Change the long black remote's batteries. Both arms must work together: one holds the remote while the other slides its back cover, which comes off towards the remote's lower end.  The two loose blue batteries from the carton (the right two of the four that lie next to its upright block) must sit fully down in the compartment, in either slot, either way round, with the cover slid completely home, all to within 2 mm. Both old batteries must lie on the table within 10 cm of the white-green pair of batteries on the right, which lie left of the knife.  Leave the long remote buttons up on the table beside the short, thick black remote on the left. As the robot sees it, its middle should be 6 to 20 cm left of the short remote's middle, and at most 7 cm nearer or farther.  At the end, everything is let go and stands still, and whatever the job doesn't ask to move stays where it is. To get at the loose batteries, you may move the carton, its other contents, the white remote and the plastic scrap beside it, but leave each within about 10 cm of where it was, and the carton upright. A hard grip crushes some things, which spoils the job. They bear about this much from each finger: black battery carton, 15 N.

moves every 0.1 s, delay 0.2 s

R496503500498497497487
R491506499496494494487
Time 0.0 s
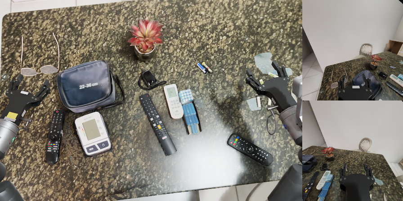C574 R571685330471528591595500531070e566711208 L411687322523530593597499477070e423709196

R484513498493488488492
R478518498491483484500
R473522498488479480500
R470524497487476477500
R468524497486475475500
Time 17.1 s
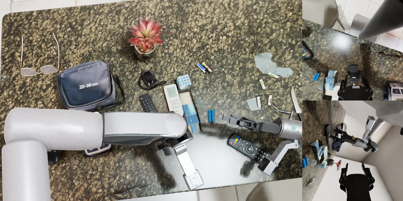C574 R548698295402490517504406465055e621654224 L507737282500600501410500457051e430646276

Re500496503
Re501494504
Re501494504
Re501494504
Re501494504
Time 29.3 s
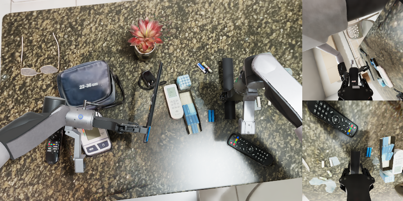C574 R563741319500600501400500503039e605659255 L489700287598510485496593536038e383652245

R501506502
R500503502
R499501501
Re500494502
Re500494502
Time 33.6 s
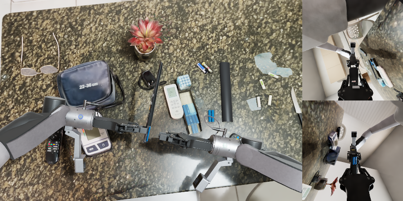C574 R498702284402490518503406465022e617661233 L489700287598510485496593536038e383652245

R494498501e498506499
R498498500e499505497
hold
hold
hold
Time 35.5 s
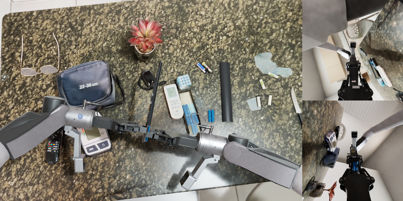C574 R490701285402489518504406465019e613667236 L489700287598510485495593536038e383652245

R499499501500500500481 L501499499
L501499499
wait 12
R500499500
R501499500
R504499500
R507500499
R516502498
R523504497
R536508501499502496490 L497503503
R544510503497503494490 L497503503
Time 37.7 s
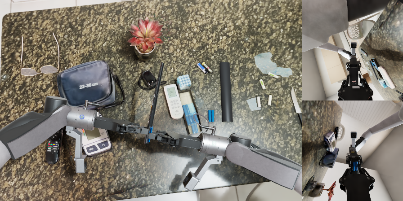C574 R493700284402488517505407465019e615664235 L490699286598509484497593536038e384652246

R552513510494504488490 L498502502
R556515518491505483490
R560513526490507479490
R562514530490507476490
R563513532490507476490
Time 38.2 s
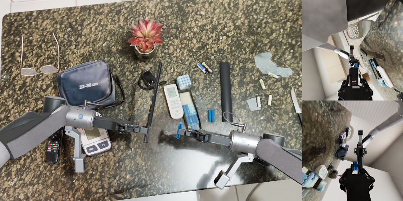C574 R517707289403511523483404476019e621652226 L490700287598510485496593536038e384652246

R563511533490507476490
R562511532490507476490
R561510533490507477490
R564511533489507476490
R564511535489508476490
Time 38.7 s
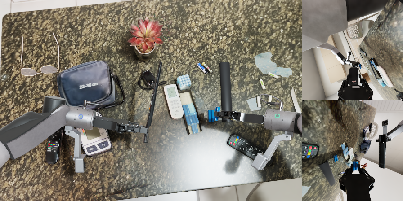C574 R548716304422558525440420500019e623644221 L490700287598510485496593536038e384652246

R561510535490507477490
R557510533490506477490
R555510533490507478490e486519540
R555510533489507478490e481517545
R552514530489506480490
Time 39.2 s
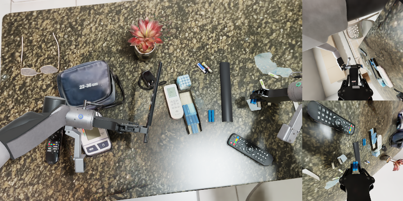C574 R582724320461591516412458523019e619648234 L490700287598510485496593536038e384652246

R549515529490505480490
R540517524492505483490
R530519519495503488490
R516525510497501494490
R510526503498501496490
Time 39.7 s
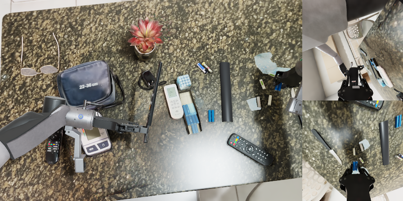C574 R607736334496600501407496536019e606649257 L490700287598510485496593536038e384652246

R502523500
R500520497
R500512499
R500507499
R500503500
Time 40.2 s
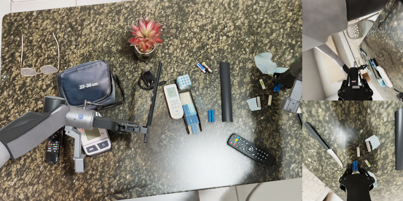C574 R609745335500600500407500537019e600650263 L490700287598510485496593536038e384652246

R500502500
R500502499
R499502498
R499502498
R500502499
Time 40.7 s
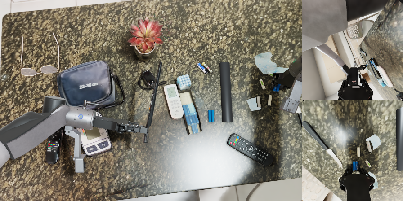C574 R609745335500600500407500537019e600651263 L490700287598510485496593536038e384652246

R500502499
R500502499
R500502498
R500502498
R500502498
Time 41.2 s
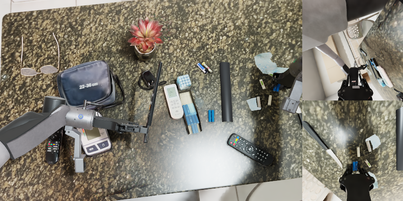C574 R609745335500600500407500537019e600651263 L490700287598510485496593536038e384652246

R500502498
R500502498
R500502498500500500514
R500502498500500500513
R500502498500500500511
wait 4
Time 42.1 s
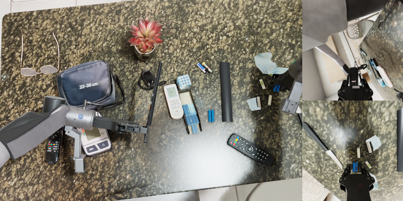C574 R609746334500600500407500537031e601650262 L490700287598510485496593536038e384652246

R500494501
R500489501
R496480499500499500500
R491474497500498500500
R477476493501495500500
R464481488501493500500
R449489481500491500500e512485486
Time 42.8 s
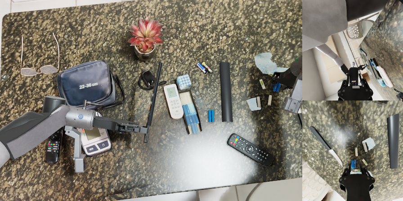C574 R606738333500600500407500536031e604647260 L490700287598510485496593536038e384652246

R442495478500490500500e508489490
R436497475500488500500
R433498474500488500500
R433498474500488500500
R435498475500488500500
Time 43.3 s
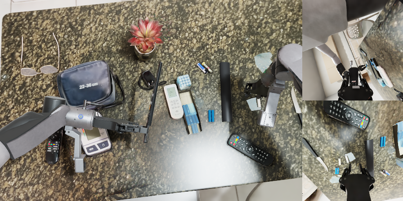C574 R579734322500600500402500521031e608642255 L490700287598510485496593536038e384652246

R443501479500490500500
R450505481500491500500
R466510486499493500500
R479513490499495500500
R491511496
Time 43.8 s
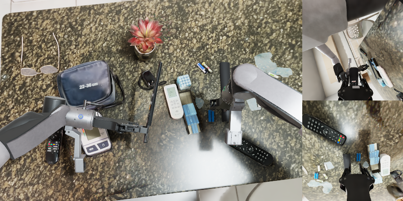C574 R551735310500600500400500505031e605642259 L490700287598510485496593536038e384652246

R496509497e496495505
R499505500e497493503
R501500502
R499499503
hold
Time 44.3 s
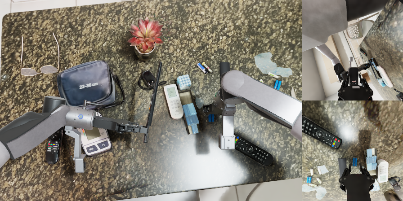C574 R547739308500600499400500502031e602642262 L490700287598510485496593536038e384652246

hold
R500502501501502500500
R500505501501503500500
R501510499500504501500
R501513499499505501500
R502512499499504500500
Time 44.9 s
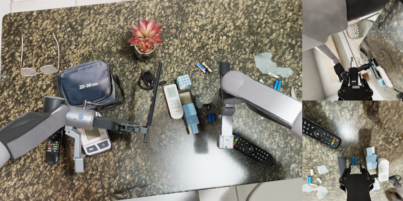C574 R547741309500600501400499506031e602642262 L490700287598510485496593536038e384652246

R500511499
R500508499
R500506499e497497503
R500503500e497495503
hold
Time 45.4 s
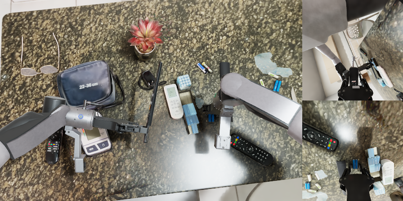C574 R547745309499600500400499509031e602644262 L490700287598510485496593536038e384652246

hold
hold
hold
R499500500500500500468
R499500500500500500468
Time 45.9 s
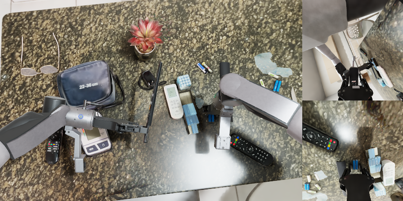C574 R548746309500600500400500509031e601643263 L490700287598510485496593536038e384652246

R500500500500500500481
R500500500500500500481
R500500500500500500481
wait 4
R500495500
R500490500
R501481500
R500473500
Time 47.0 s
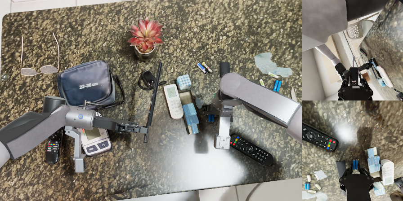C574 R547745309500600500400500509019e601642263 L490700287598510485496593536038e384652246

R495468499504500505490
R490465497506500510490
R485470491508500517490
R480476488511500523490
R478480482513501527490
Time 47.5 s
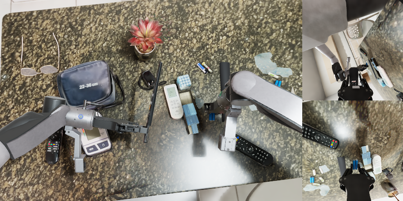C574 R544731307489599505401488509019e608638255 L490700287598510485496593536038e384652246

R475481480513501530490
R475482477513501531490
R477484478513502530490
R478486476511501529490
R478488477510501528490
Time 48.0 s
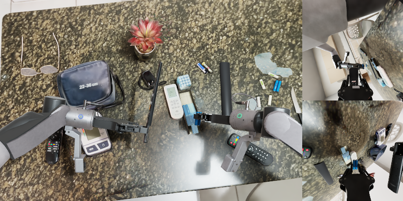C574 R530719300440575528422437498019e621641229 L490700287598510485496593536038e384652246

R477487478511501529490
R476487476512501529490
R476489476511501529490
R473489475511499529490
R473493480509498524490
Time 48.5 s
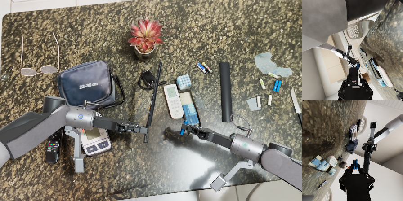C574 R516706290411515542473407477019e622645223 L490700287598510485496593536038e384652246

R473496485507499519490e486533532
R473496494504499512490e487529523
R473497500501499507490
R477495505501499504490
R480495506
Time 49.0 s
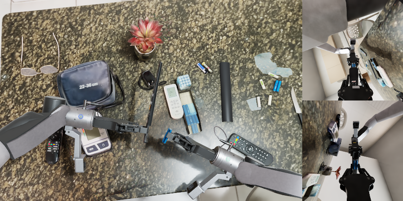C574 R503701286411482541502406465019e616656238 L490700287598510485496593536038e384652246

R486498506
R490497504
R495498503
R498499501
hold
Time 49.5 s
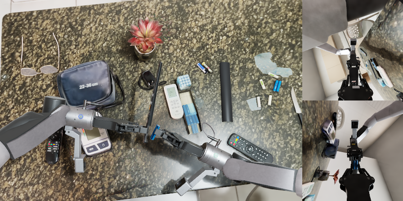C574 R496700287411481541504406465019e613659243 L490700287598510485496593536038e384652246

hold
R495499501
R490498502500501499490
R490498501
R492497500
R496498500
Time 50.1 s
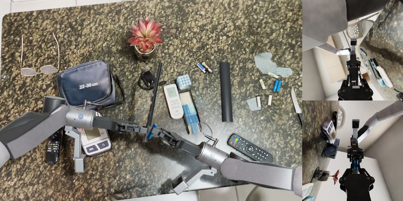C574 R494700288411482541503406465019e612660244 L490700287598510485496593536038e383652246

hold
R499500497
R498502494
R498503492
R497503492
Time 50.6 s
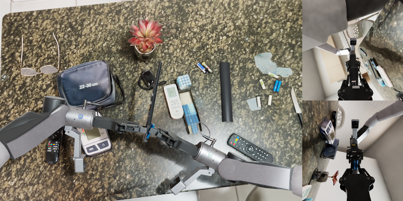C574 R493700288411481542503407465019e612660245 L489700287598510485496593536038e383652246

R496502493
R495502493
R496502494
R497501494
R496501494499497500490
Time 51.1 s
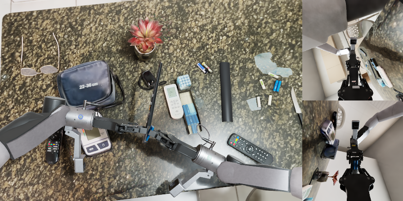C574 R492700287411481542503407464020e611661245 L489700287598511485496593535038e383652246

R496501495499495499490
R496501496500494498490
R496500496500494498490
R496500496500494498490
R496500496500494498490
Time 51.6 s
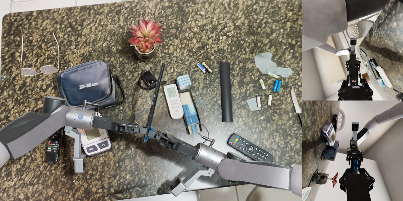C574 R492700286409483537503407464020e612660245 L489700287598511485495593535038e383652245

R496500496500494498490
R496500496500494498490
R496500496499494498490 L501498500
R496500496499494498490 L501498500
R497500497500494498490 L501498500
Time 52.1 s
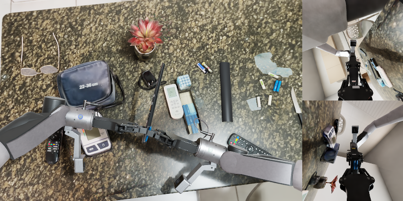C574 R491700286406486530503407464020e612658246 L489700287598511485495593535038e383652245

R498500499500493498490
R498499499500492498490 L501498501
R498498500501492498490 L501498501
R498499500501495498490
R498499499
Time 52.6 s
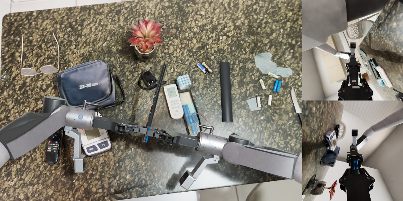C574 R490700286402489519503406465020e611656248 L489700287598511485495593535038e383652245

R498500498
R498500498
R498500498
R498500498
R498500498
R498500498
R498500498
R498500498
R498500498
R498500498
R498500498
R498500498500499500514
R498500498500499500508
R498499497499500500505
R497498496 L501501498
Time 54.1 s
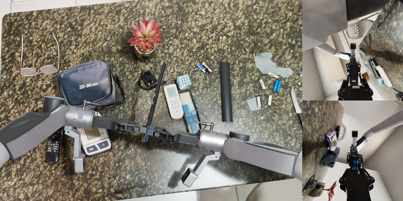C574 R491701287402491517502407464027e611655248 L489699287598510485496593536038e383652245

R497498496 L501501498
R497499497 L501501498
R503499497 L501501498
R509499497500500502500 L501501498
R509500499500501501480 L501501498
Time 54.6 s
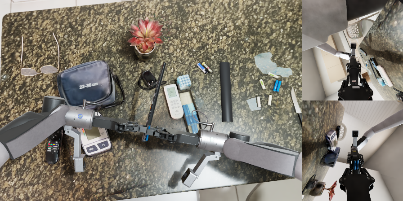C574 R491700287402491518502406465027e611655248 L489699287598510485496593536038e383652245

R506504500500501500480
R500502500500500500490
R497501500
R494500500
R494499500
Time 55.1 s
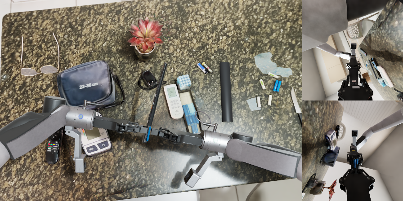C574 R493700287402489518504407465005e612655247 L490699287598510485496593536038e383652245

R494499500
R494499500
R495498499
R496498499
R502498497
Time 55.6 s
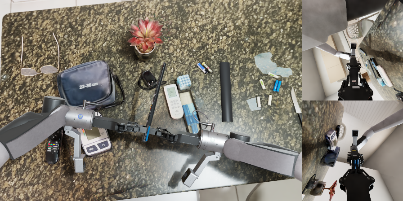C574 R491701287402490518503406465005e612655247 L489700287598510485495593536038e383652245

R508499496 L501499499
R514500495500500500540
R517502496500500500540
R511501497499500500533
R505502500499501499514
R501501500500500500505
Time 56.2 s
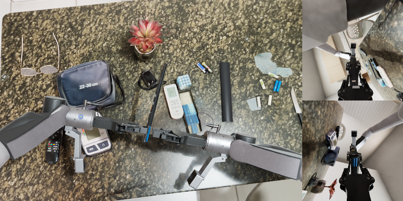C574 R496701286402489518504407465046e613654245 L490700287598510485496593535038e383652246

hold
hold
hold
hold
R504501498
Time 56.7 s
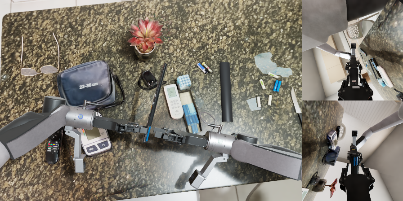C574 R497701286402489518504406465051e614653244 L490700287598510485496593535038e383652246

R508501498
R520505502498501495500
R530509505497502490500
R538511513495503482500
R541513518493503476500
R543511525494503473500
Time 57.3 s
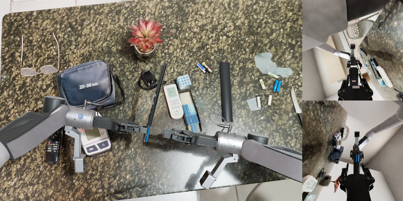C574 R507706287402506518488405471051e618649237 L489700287598510485496593536038e383652246

R542511529493503471500
R544510531493504468500
R545511532493503467500
R543511531493503468500
R540511531493502469500
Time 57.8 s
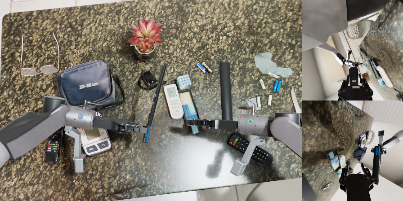C574 R530717299424562517436424488051e620642231 L489700287598510485496593536038e383652246

R540512530492502468500
R543514531491502466500e482498546
R538515528491501469500e478499546
R532517525492502473500
R525520518493501479500
